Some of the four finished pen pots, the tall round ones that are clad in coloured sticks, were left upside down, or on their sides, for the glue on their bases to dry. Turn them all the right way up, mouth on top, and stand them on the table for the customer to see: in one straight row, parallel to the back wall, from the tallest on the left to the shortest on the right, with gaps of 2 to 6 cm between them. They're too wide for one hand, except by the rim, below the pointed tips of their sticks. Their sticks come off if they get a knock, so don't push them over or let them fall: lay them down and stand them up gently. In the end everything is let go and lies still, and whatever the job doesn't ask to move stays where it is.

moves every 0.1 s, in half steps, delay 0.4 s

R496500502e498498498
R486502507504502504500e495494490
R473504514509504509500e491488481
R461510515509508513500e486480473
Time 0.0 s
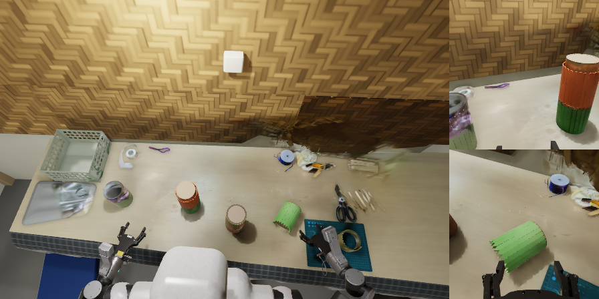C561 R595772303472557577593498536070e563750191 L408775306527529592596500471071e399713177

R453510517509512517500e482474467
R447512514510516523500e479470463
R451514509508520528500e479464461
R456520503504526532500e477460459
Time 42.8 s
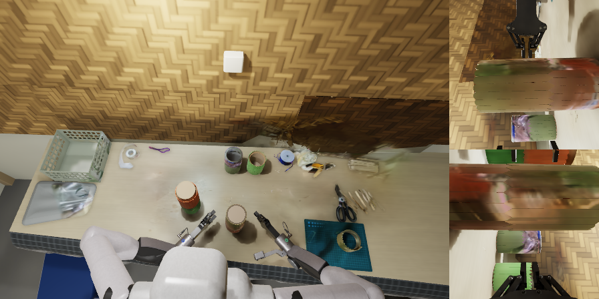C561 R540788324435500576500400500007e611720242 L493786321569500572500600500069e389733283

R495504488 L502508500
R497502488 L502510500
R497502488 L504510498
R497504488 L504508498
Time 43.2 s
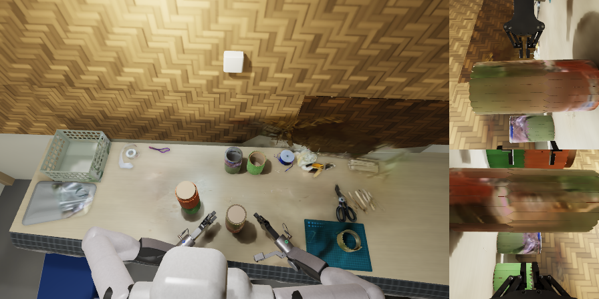C561 R539788322435500576500400500007e611720241 L493787321569500572500600500069e389734283

R497504492 L504504500e499508492
R498502494 Le497506492
R498500496 L498504500
R498502496
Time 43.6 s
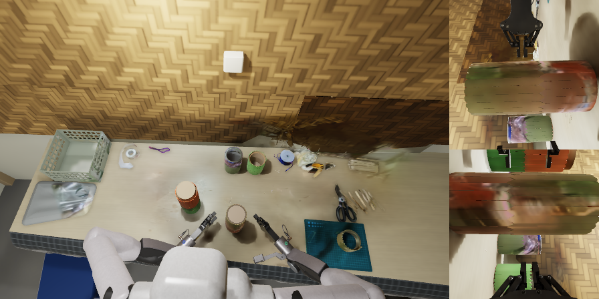C561 R539789321435500576500400500007e611720241 L493789321569500572500600500069e390735283

hold
hold
hold
hold
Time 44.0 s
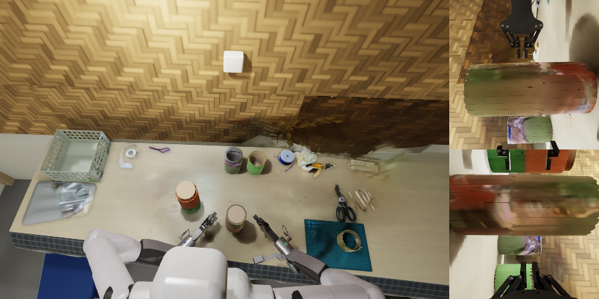C561 R539789320435500576500400500007e611720241 L494789321569500572500600500069e390736282

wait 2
R490498499 L510498499
R482498497 L518498497
R476498496 L524498494
R478500496 L522498495
R480498495 L520498495
R482498495 L518498495
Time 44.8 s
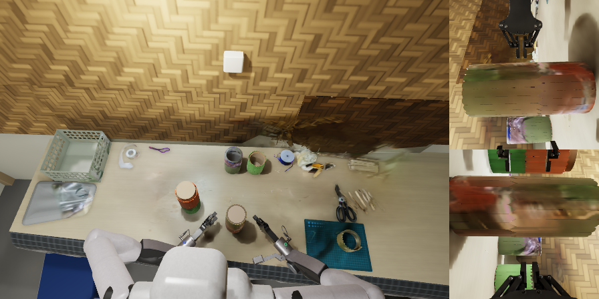C561 R538789320435500576500400500007e611720241 L495789321569500573500600500069e390737282

R484500497 L516498495
R484500497 L514498497
R486498497 L514500497
R486498497 L514500497
